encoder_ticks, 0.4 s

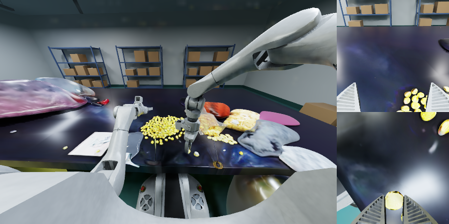R joints 35 -19 -139 -100 121 -51 -3, 184 -107 48, 0 0 -100, 84 -55 0, 30. L joints 63 1 0 -108 0 62 -1, 521 230 189, 92 -1 -40, -1 -100 -1, 119. Base. Camera -244 24 566, 88 -1 -48, -1 -100 -1
2445,1835,468,909,3426,1464,2015,30,2770,2060,2050,824,2049,2754,2035,119,0,0,2048

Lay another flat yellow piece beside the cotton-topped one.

2424,1842,466,917,3425,1477,2007,28,2770,2060,2050,824,2049,2754,2035,119,0,0,2048
